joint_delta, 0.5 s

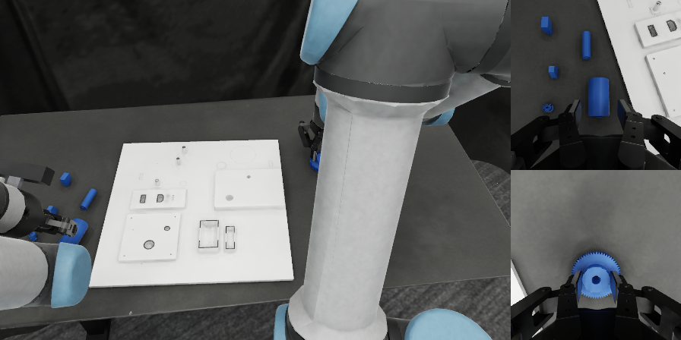R joints -196 -69 118 -139 -90 5, 528 -259 30, 0 0 -100, -36 -93 0, 34. L joints -190 -93 155 -177 -95 10, 371 301 75, 40 -16 -91, -36 -93 0, 44. Camera -130 2 726, 67 -10 -74, -15 -99 0

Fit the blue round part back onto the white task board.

R500485494521500500466 L500500500500500500499
